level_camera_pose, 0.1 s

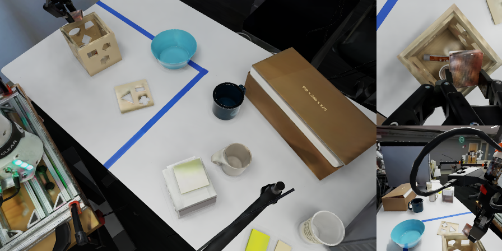R -383 625 728, 28 96 -3, -5 -1 -100, 38. Camera 842, 0 89 46, 100 0 0
R404656432528596497495499400038

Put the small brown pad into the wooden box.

R404657435527596499496500400000
